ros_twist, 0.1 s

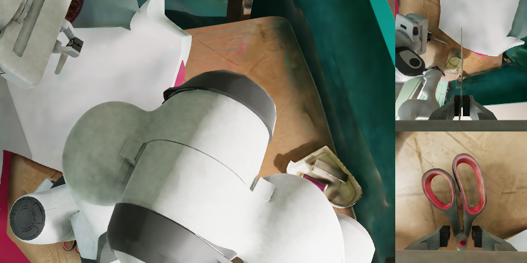R 231 147 54, 18 -19 -97, 74 67 0, 31. L 426 86 416, -25 -64 -73, 93 -37 0, 2. Camera -5 -40 1053, 37 -6 -93, -17 -99 0

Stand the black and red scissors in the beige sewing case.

right_twist: {linear: {x: 0.007, y: -0.006, z: 0.020}, angular: {x: 0.00, y: 0.00, z: 0.00}}
right_gripper: {position: 0.000}
left_twist: {linear: {x: 0.000, y: 0.000, z: 0.000}, angular: {x: 0.00, y: 0.00, z: 0.00}}
left_gripper: {position: 0.000}
